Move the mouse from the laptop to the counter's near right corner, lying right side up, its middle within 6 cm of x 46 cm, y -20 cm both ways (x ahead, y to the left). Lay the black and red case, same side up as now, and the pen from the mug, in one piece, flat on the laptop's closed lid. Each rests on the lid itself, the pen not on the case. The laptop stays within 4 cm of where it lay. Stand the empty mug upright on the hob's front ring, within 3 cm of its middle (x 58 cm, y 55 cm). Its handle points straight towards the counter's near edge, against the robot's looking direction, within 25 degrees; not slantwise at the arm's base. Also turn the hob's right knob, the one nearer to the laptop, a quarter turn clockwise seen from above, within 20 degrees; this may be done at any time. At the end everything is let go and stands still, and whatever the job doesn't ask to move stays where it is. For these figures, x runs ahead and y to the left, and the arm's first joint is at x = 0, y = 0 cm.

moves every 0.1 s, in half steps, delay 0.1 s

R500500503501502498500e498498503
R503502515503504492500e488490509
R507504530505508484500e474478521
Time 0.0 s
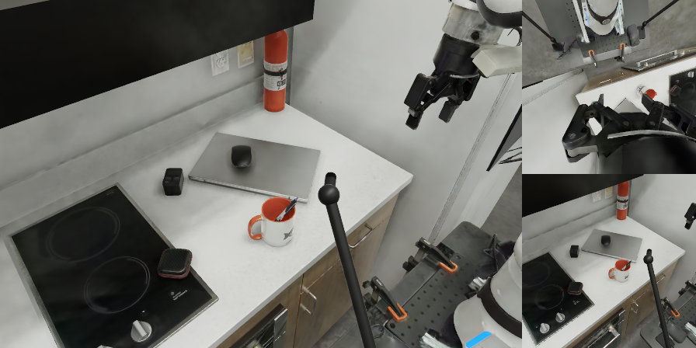C541 R580599400489599495410488457081e645532299

R509504554509514472500e455464539
R508504579513518462500e435450559
R504504604518520453500e414438580
R495506622520522447500e396432600
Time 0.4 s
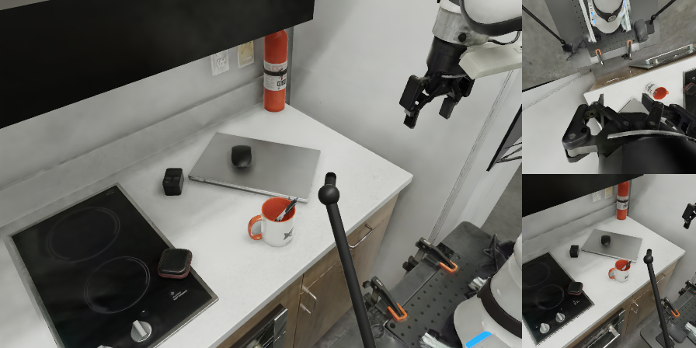C541 R582601407504600501407504463081e640528304

R481510637524522445500e382432622
R463518651527518445500e374438643
R439530660529514449500e368450661
R414544666532510454500e367466678
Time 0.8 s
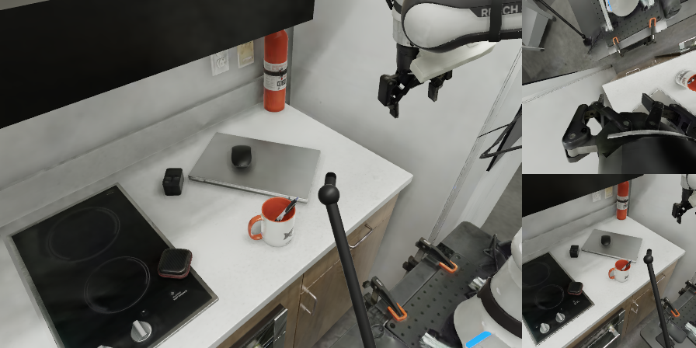C541 R578604428535592516411538475081e623521322

R388562666533506463500e370484690
R362582661533500473500e375504701
R339602652532496484500e385526707
R321618640531494496500e394548708
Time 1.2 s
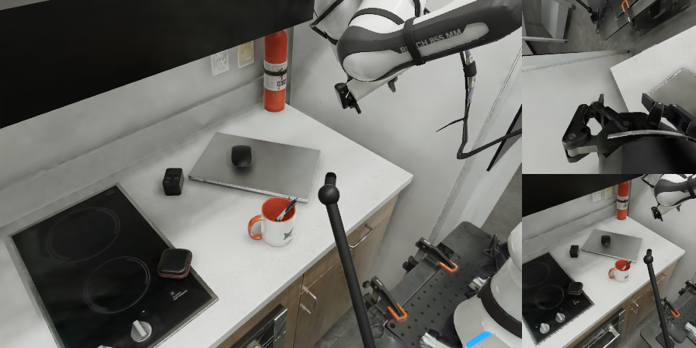C541 R562614446547583531418554482081e609520343

R304632622527494508500e406568705
R293640604524494521500e421586699
R291642590517496533500e437602691
R295638575513500542500e451614679
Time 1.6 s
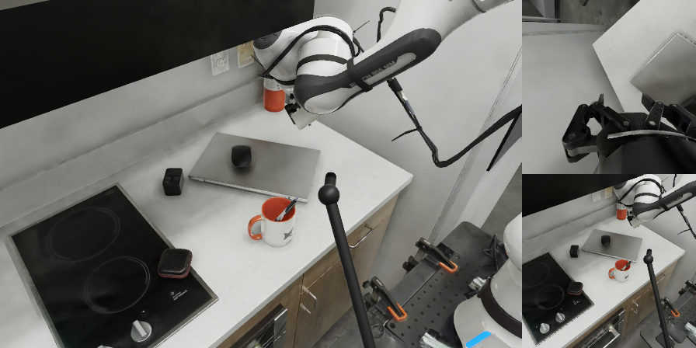C541 R534634460541579546416552484081e597528369

R303628564510506550500e464622663
R316614553507510553500e476628647
R331600547503514555500e483628631
R348586540499516554500e491624614
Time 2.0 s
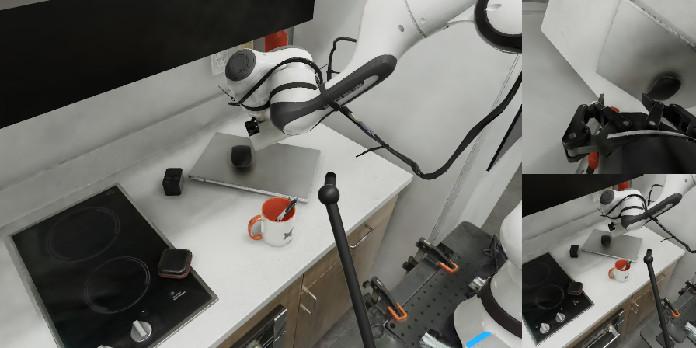C541 R507652465522584550406533488081e591543389

R370570539497518553500e497618596
R391556538496520548500e501606578
R412542533496518542500e503592562
R433530529496516532500e502574547
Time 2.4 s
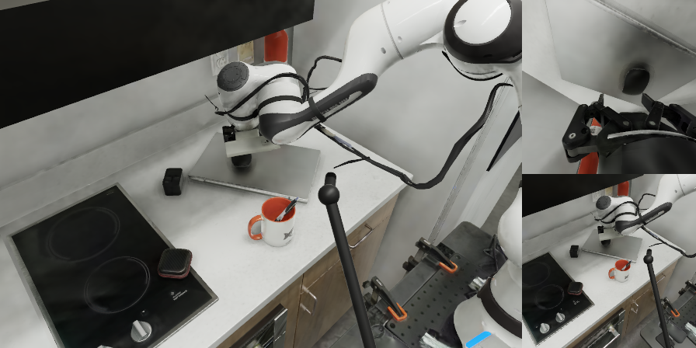C541 R491662469507587548401510495081e590557401

R452518524496512525500e503554532
R469506517498508516500e503534520
R480498513500504510500
R487494510501502506500
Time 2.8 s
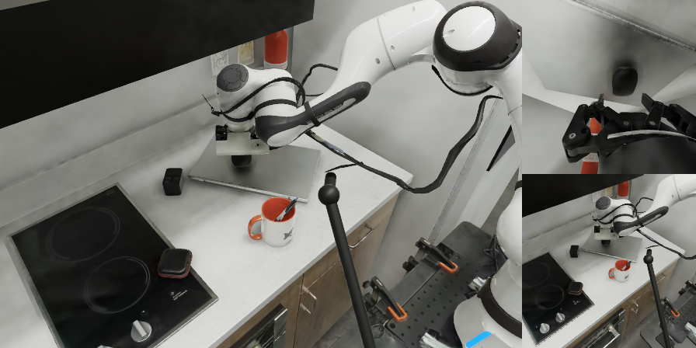C541 R486665471502589546400502500081e590564405

R491494508
R492494507
R494496508
R495496506
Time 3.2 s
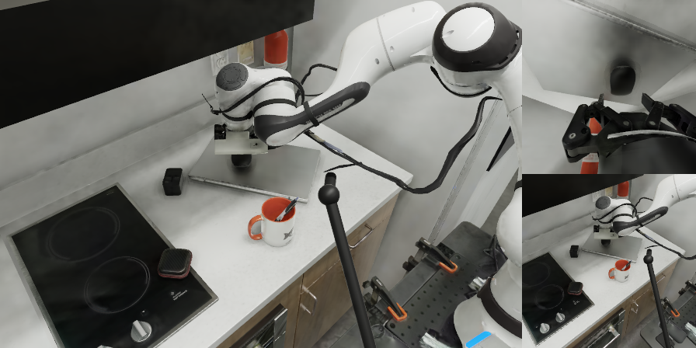C541 R485664471501588547400501500081e590564405

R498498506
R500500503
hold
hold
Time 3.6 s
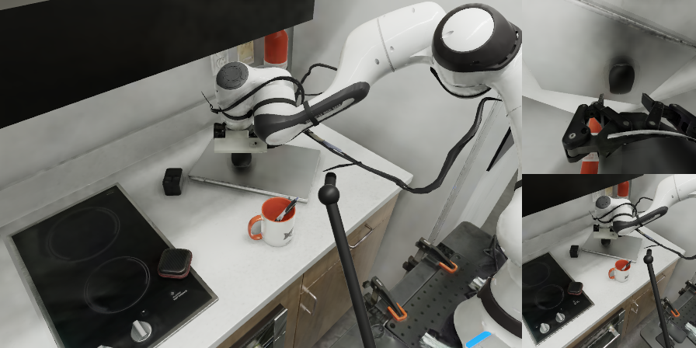C541 R485664472500588547400500500081e591565406

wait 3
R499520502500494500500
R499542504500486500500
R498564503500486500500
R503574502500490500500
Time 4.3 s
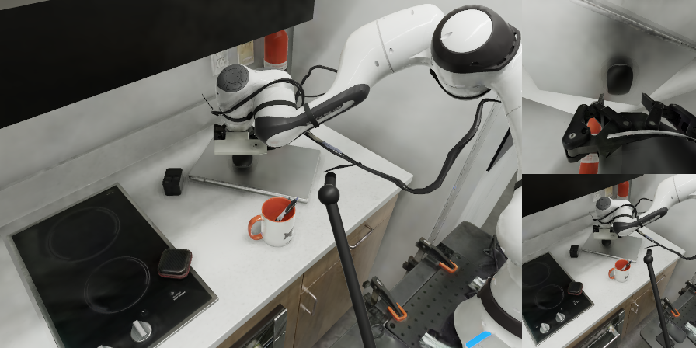C541 R484669472498588547400500497081e591567407

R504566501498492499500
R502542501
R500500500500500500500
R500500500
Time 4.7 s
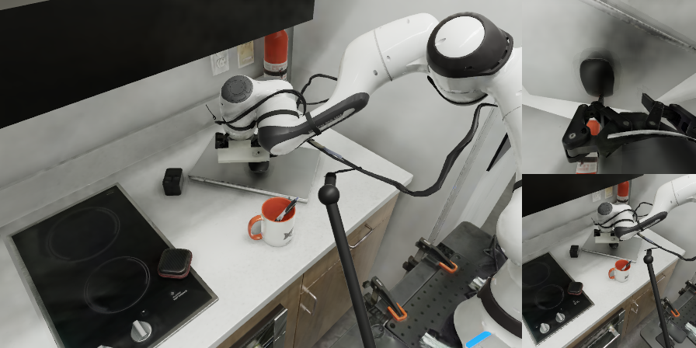C541 R484673472498588547400500495081e591570408

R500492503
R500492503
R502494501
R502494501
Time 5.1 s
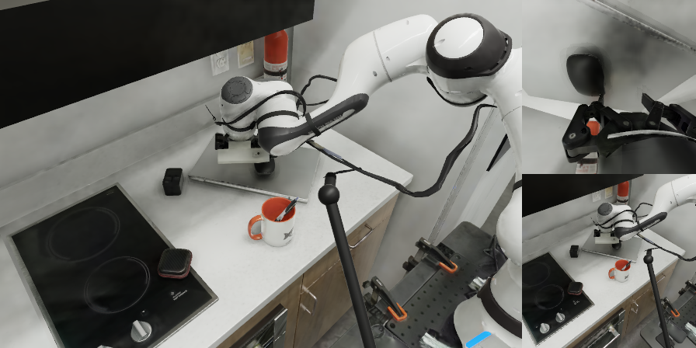C541 R484672472498588547400500496081e591570408

R502494501
R503472500
R506450499
R532446487
R559452475500498497500
R579464465498496496500
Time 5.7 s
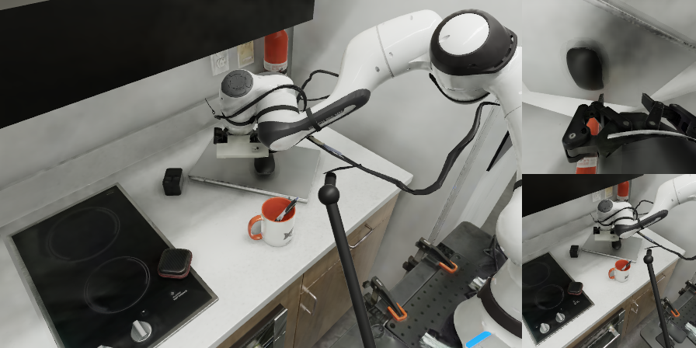C541 R484666473496587548400498496081e593567407

R569480465496496495500
R565490464
R557494465
R549496465
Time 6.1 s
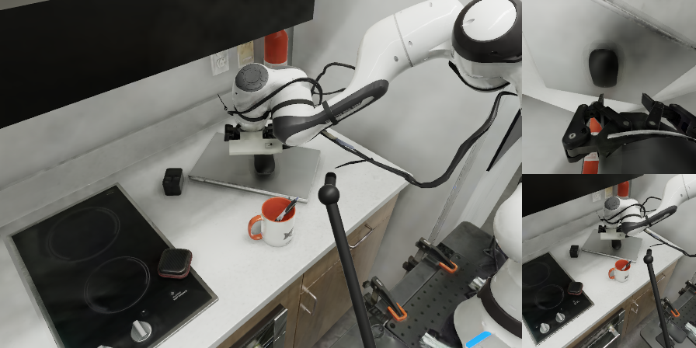C541 R493664470496588548400499494081e600561406

R545494467
R542492472
R537492475
R534492478501498498500
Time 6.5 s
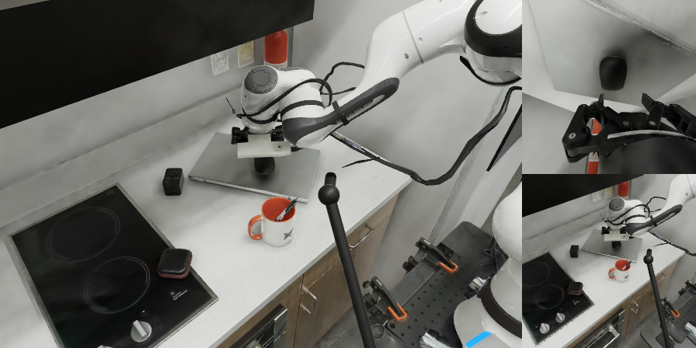C541 R497664468497588547400499494081e603558405

R531492479
R530492480
R528490483
R522490487
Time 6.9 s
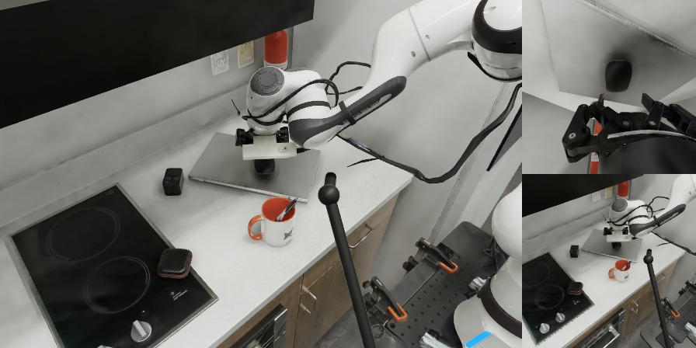C541 R500664466496588547400500493081e605556404

R516492489
R512492491
R509492492
R508494493
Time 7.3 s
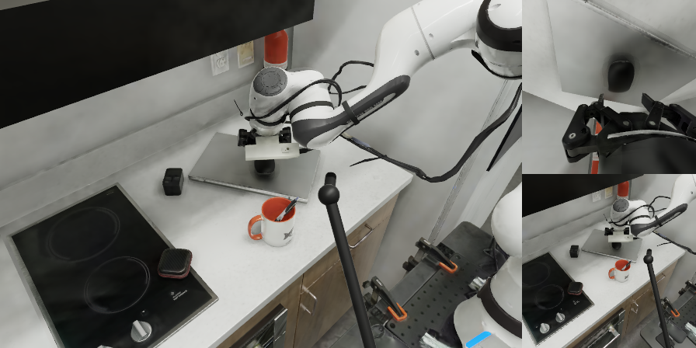C541 R501663465496588547400500493081e606554404

R508494496
R504496498
hold
hold
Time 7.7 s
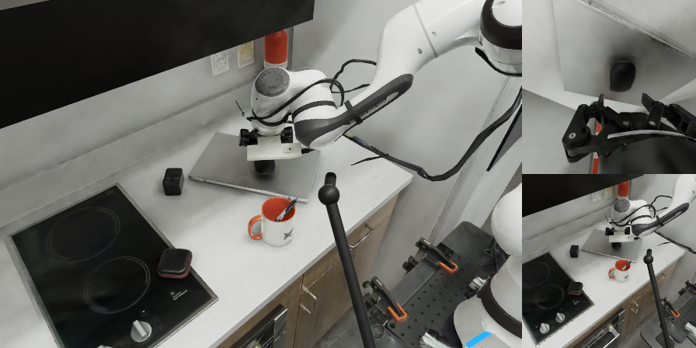C541 R502662465497588548400500493081e606553403

hold
hold
hold
R495526496497498500500
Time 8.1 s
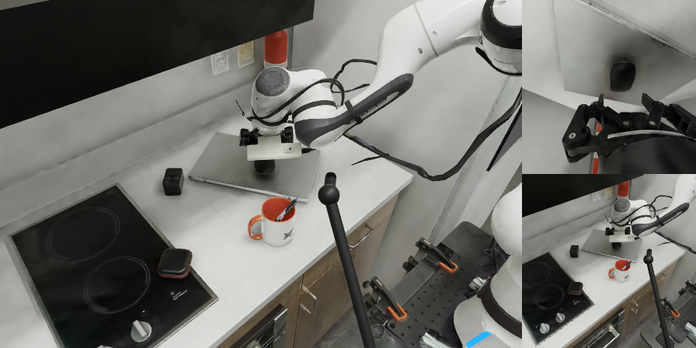C541 R502662465497588548400500493081e606553403

R494550495494498501500
R494574495
R491586498
R488582503
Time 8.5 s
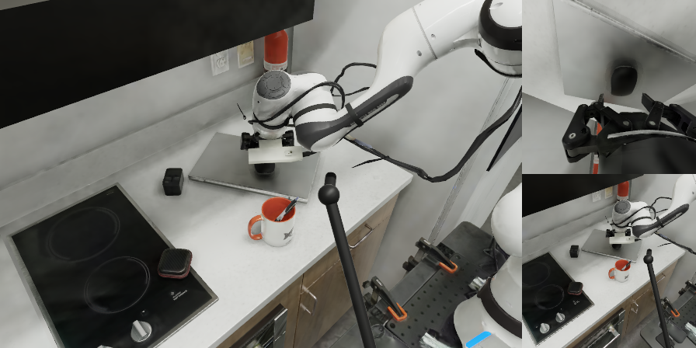C541 R504668463497589546400500493081e606555404

R484562505
R480538510
R479522514
R481514515
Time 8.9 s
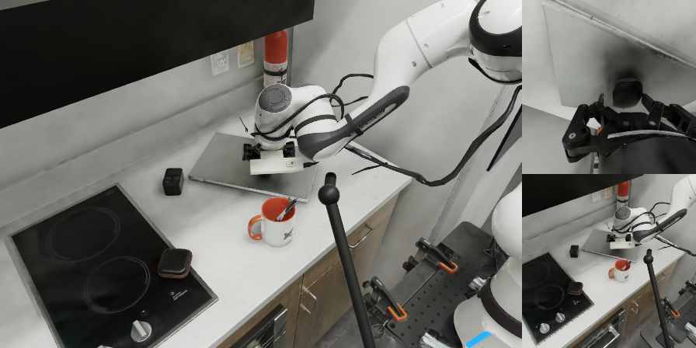C541 R504674462497590544400500493081e605558406

R481512515
R482514514
R484514511503498500460
R490514507502498501460
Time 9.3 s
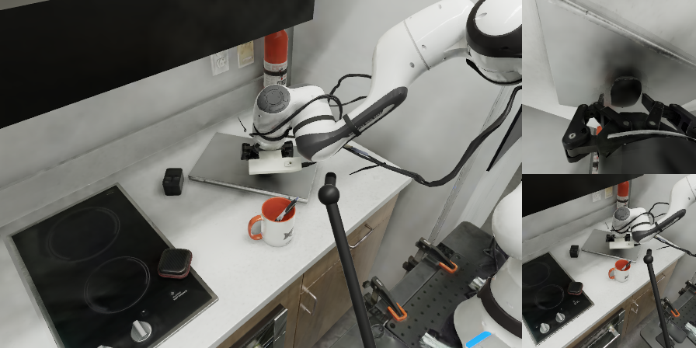C541 R502675463496589546400500492079e604559406

R495508504500500500460
R500504503500500500460
R503500500500500500460
R504500498500500500460
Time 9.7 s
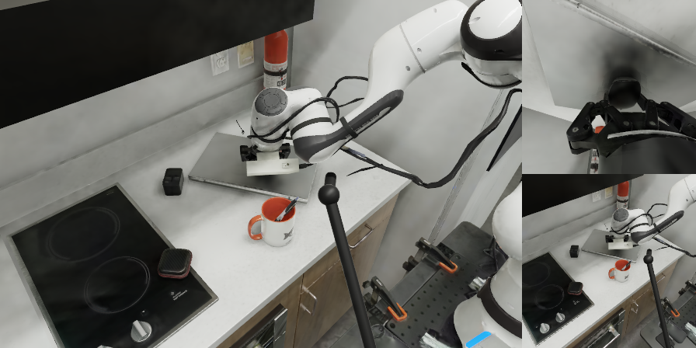C541 R501676464496589546400499492063e603560407

R504500498500500500460
R504500498
R504500498
R504500498
R504500498
R502468497
R502436497
R504436498
R507444498
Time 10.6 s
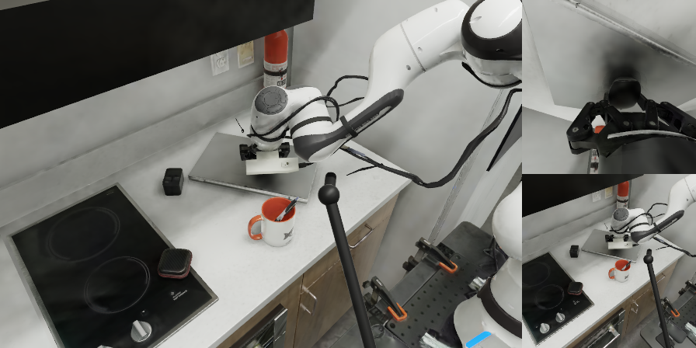C541 R500672465494588546400497493063e604559407

R514460495
R514474491499498494490
R514480491498496493490
R514480491498498493490
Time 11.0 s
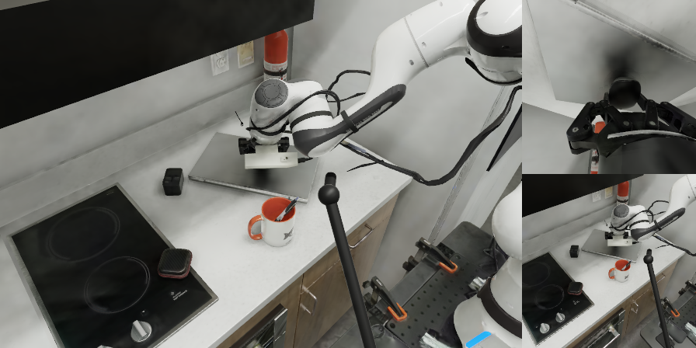C541 R500670464494589546400498492063e605557406

R512480494
R510482497
R507490498
R503496500
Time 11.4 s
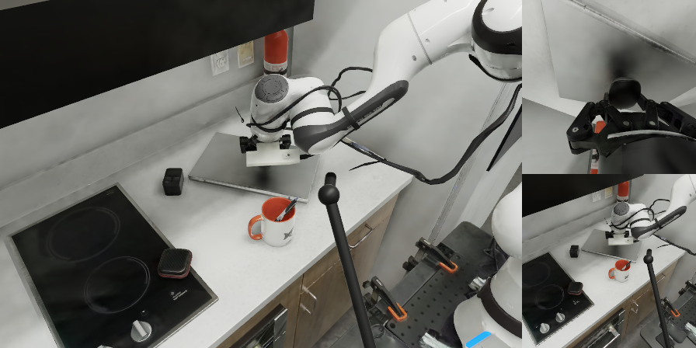C541 R502667464496589546400500492063e605556405

hold
R499504502
R499504502
R497504500
R497504500
R497504500
R497504500
R497504500
R497504500
R527504498
R557504498
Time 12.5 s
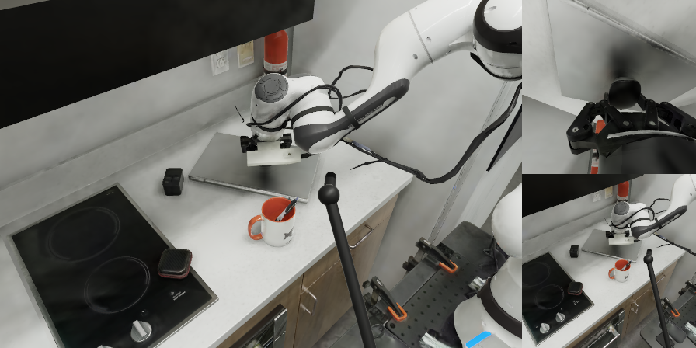C541 R503668464497589546400501492063e607555404

R578504497
R592496495
R599490492505496504490
R597486491506496502490
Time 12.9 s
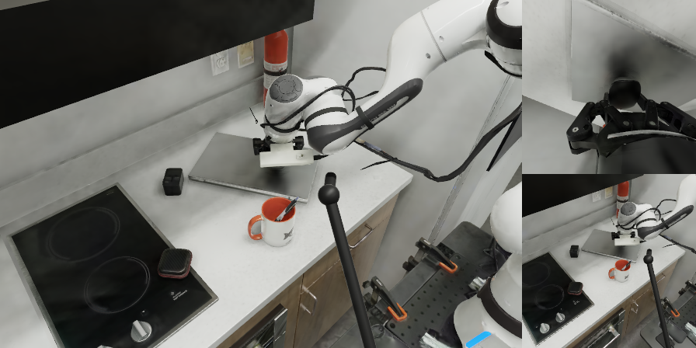C541 R514670464497590544400500493063e613553403

R600484488506496502490
R598484487506496502490
R594484486506496502490
R595484487507498500490
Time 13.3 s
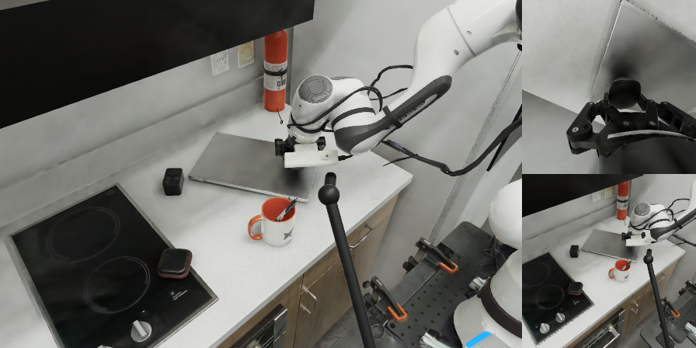C541 R529671463496590543400500492063e622547399

R595484487507498500490
R592482487507498500490
R592482487506498502490
R594482489506498502490
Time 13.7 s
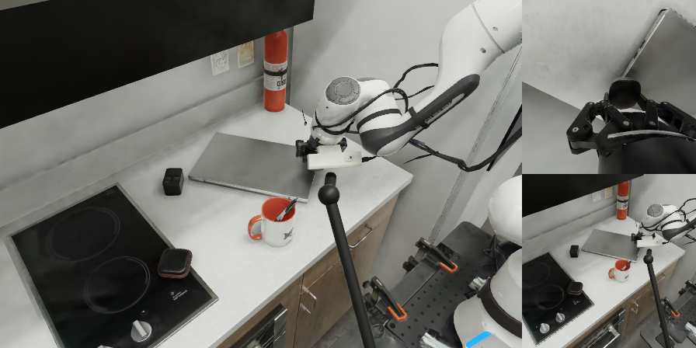C541 R543671462497590543400500492063e628542394

R593484490506498502490
R594484489507498500490
R594486489507498500490
R590486488506498499490
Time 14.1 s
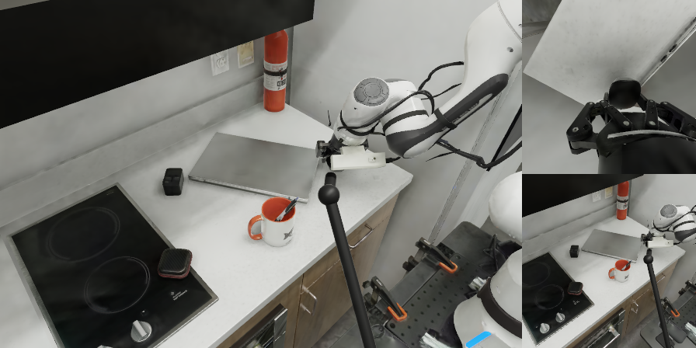C541 R558671461496590544400500492063e633538388

R591486489
R593486490
R593486490
R587498491
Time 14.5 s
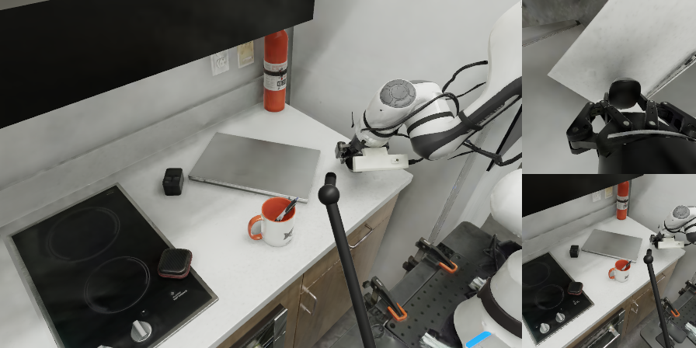C541 R572671460497590544400500493063e637534382

R574508491
R552512492
R526518495
R507522498504498505490
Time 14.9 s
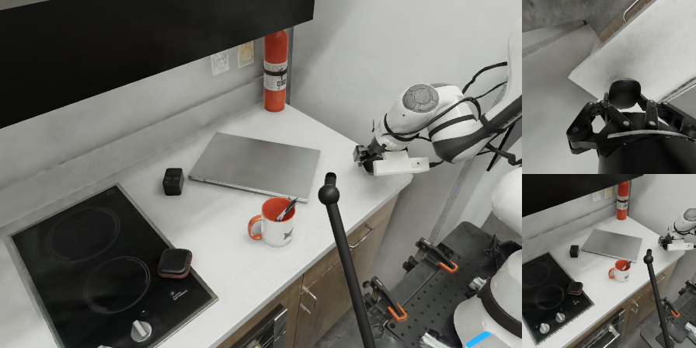C541 R583673459498589545400502492063e640534380

R493524500502500507490
R490528500502500507490
R490522503
R490520507
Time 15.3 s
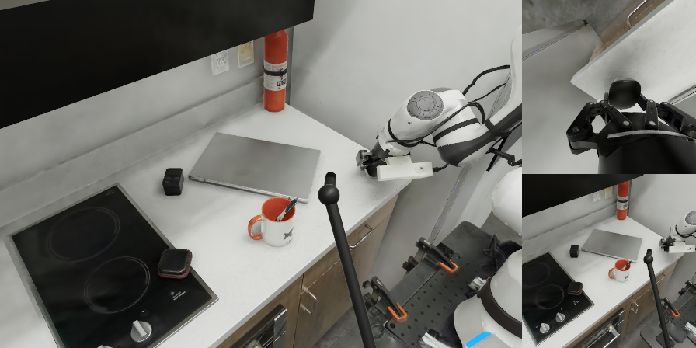C541 R583676458497589545400501491063e642535381

R488518509
R489520512
R488520513
R488520513
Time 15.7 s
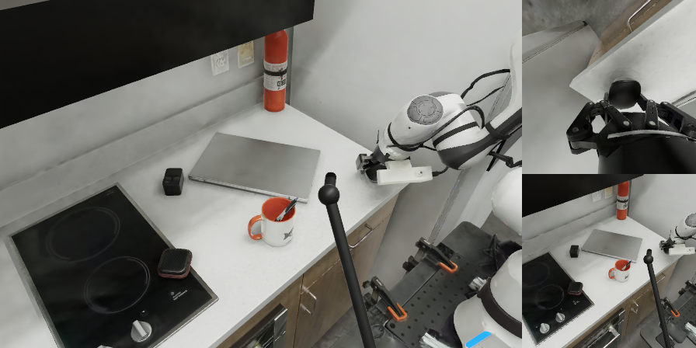C541 R584679457497589545400501491063e643537383

R486514515
R486508515
R486504515
R489502514
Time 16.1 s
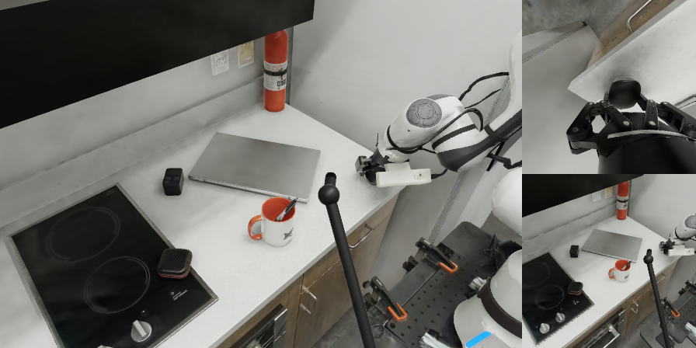C541 R583680457497589545400501491063e644539384

R489502514
R490502510
R492502507
R498502503
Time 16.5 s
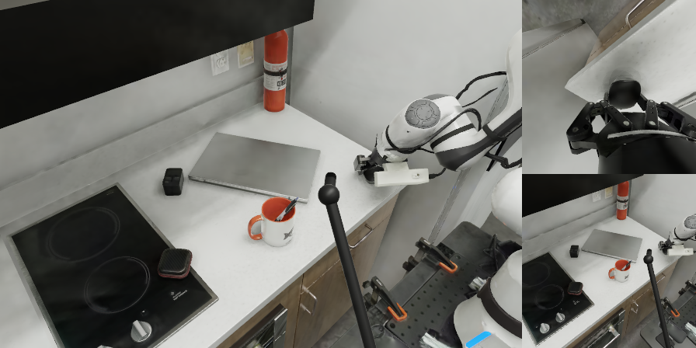C541 R582680459496589546400500491063e644539385

hold
hold
hold
hold
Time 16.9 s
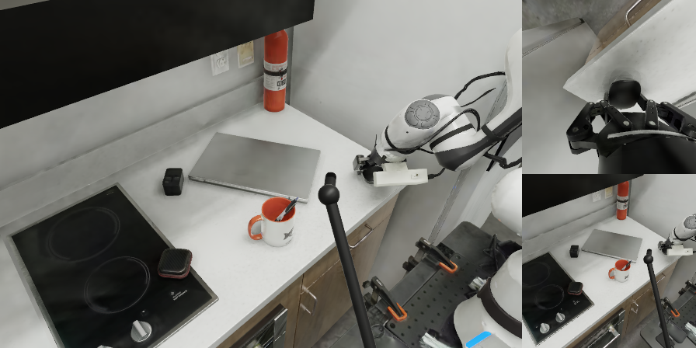C541 R582681459496588546400500492063e644539386

hold
R501498498498500499519
R501498498498500499519
R501498498498500499519
R500498497498500499512
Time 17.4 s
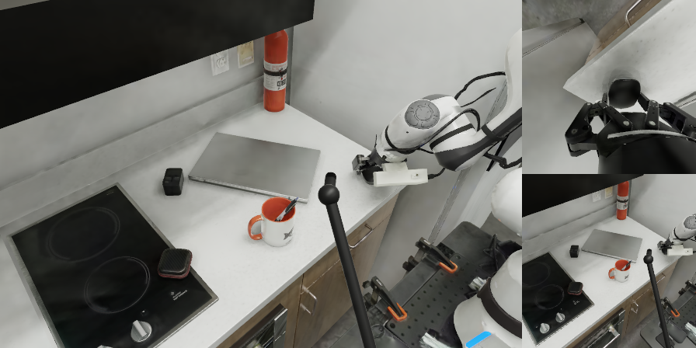C541 R582681459496588546400500492078e644539386

R500498497
hold
hold
hold
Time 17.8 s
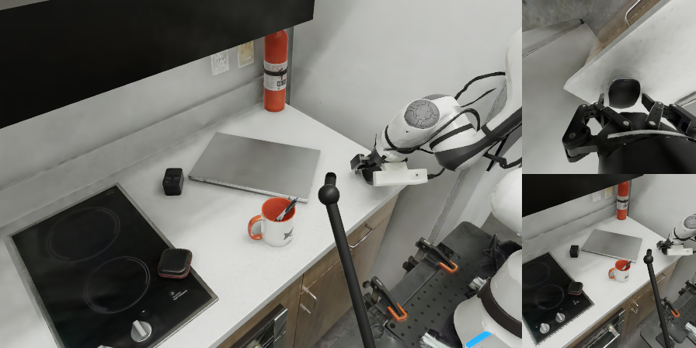C541 R582681459496589546400499492081e644539386

hold
hold
hold
hold
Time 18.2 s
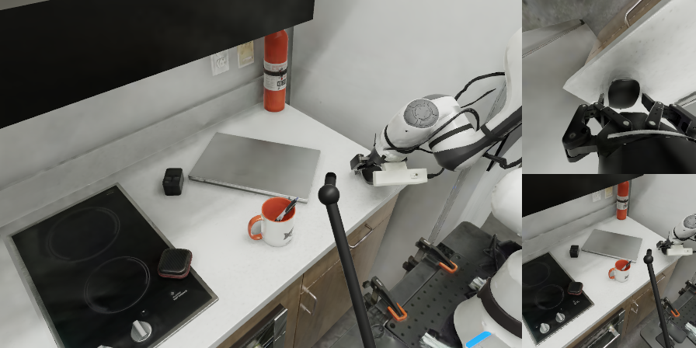C541 R582681459496589546400500492081e644539386

R503480500
R503460500
R501426498
R502400497
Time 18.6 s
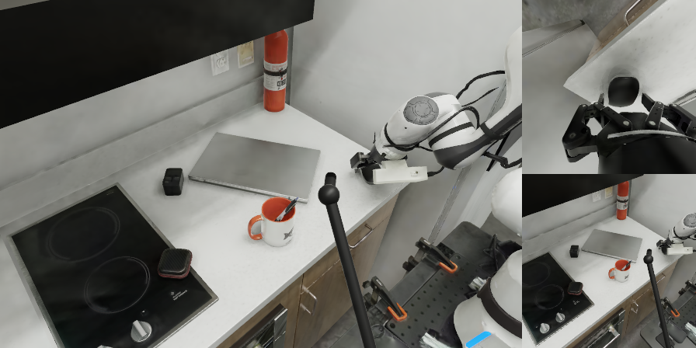C541 R581677460495589545400499492081e641537383

R509418494
R517448488
R519478485
R516496482
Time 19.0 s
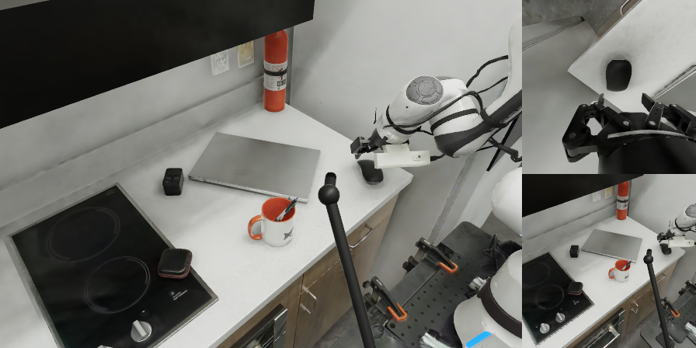C541 R581667461497588547400501491081e635530376

R511502486
R508504489
R506502492
R502500497
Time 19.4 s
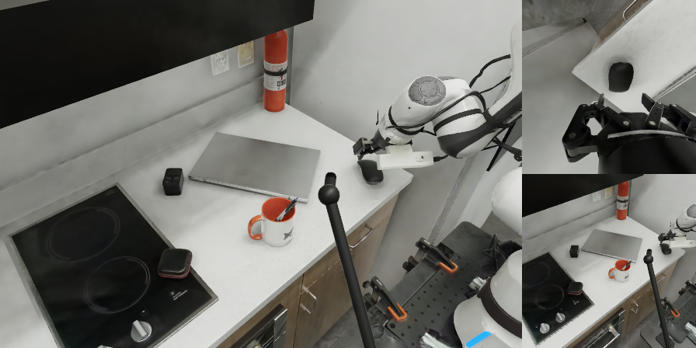C541 R582667459497589546400500492081e634529374

hold
R494500501
R494500501
hold
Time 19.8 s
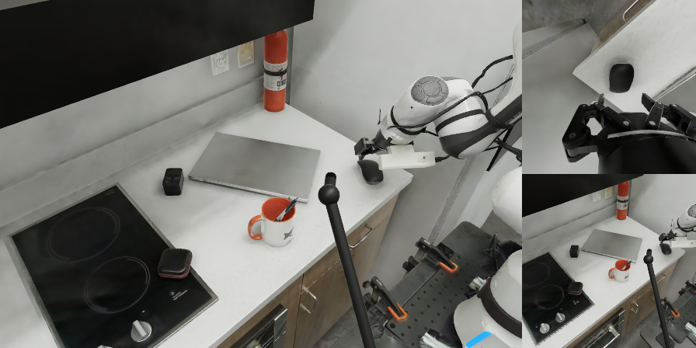C541 R582667459496589546400500492081e635529374

hold
R489500504502498501500e502504507
R459496511503490500500e501510516
R411492521504478498500e497518533
R350486529506464495500e492532557
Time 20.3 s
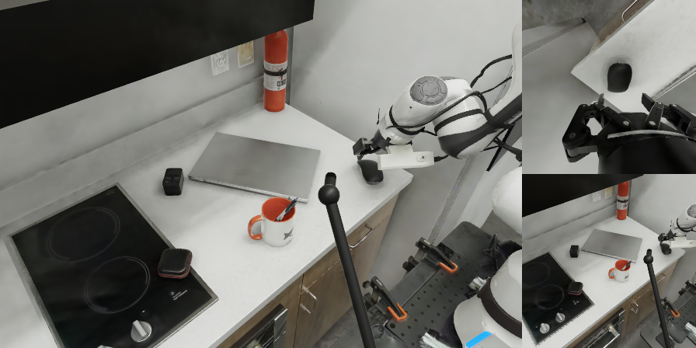C541 R578666459494589546401500487081e634529376

R291482530508452493500e484548581
R240480518508442493500e472564602
R204484493504436491500e456580617
R283496491502454494500e467568596
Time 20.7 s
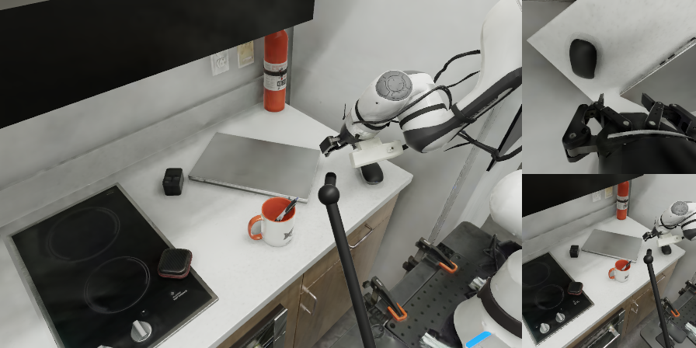C541 R545660460485586548409506460081e629533383

R271502464498452493500e452582599
R254508433494444491500e432594602
R215512386490432487500e402612609
R282518407490450490500e417596585
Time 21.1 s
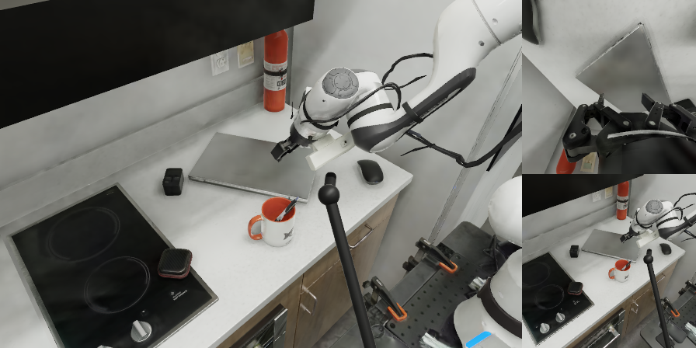C541 R508657450475587543425511435081e619542394

R280526373487448488500e396606577
R289536342484442485500e380614565
R281544298480432480500e359628553
R341544346482452484500e387606540
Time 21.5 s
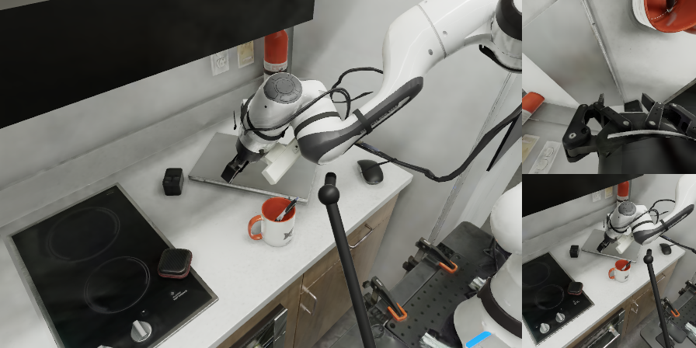C541 R476657425470590530449511415081e604553402

R357552331480452480500e379608524
R379558322479450479500e380608509
R389562305477446477500e377610499
R407564306477450477500e381606488
